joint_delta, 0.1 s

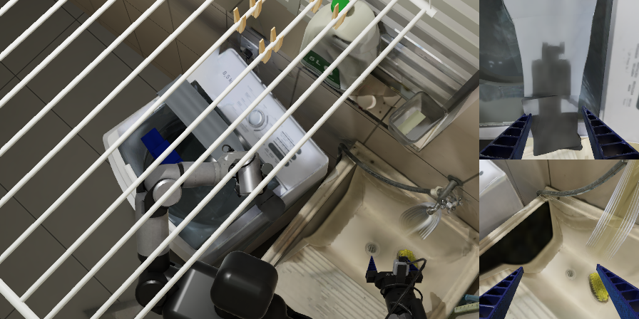R joints 39 -66 -57 -123 -107 57 -113, 339 -409 306, 73 33 -60, 38 -92 -3, 103. L joints 53 168 73 -95 118 64 -31, 408 74 254, 13 0 -99, 85 -51 12, 67. Camera 14 -37 2201, 23 9 -97, 39 -92 0

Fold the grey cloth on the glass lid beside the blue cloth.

L484497510502512516498459
